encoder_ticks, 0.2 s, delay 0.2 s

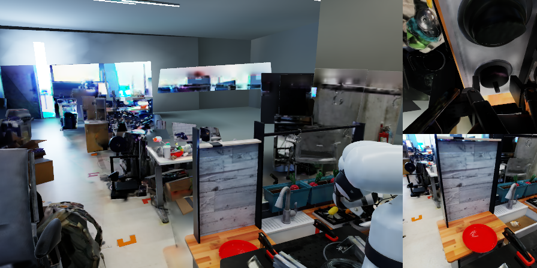R joints -30 100 -39 -42 23 157 59, 512 -638 33, 4 -53 -85, 99 -8 9, 42. Camera -351 598 763, 93 -30 -22, -31 -95 0
1711,3188,1601,1565,2312,3835,2717,42

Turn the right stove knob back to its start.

1712,3187,1598,1563,2312,3833,2722,51
